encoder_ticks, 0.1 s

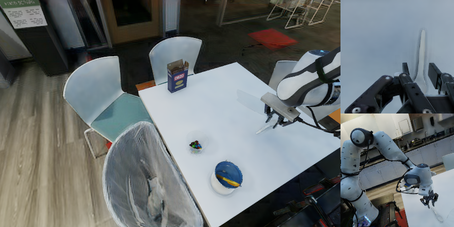R joints 18 32 -21 -132 26 157 58, 498 -68 66, -4 0 -100, 100 8 -4, 35. Camera 294 569 662, 58 -30 -76, -44 -90 2
2248,2408,1805,550,2349,3831,2709,35

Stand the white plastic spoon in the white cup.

2225,2411,1827,548,2373,3862,2683,35
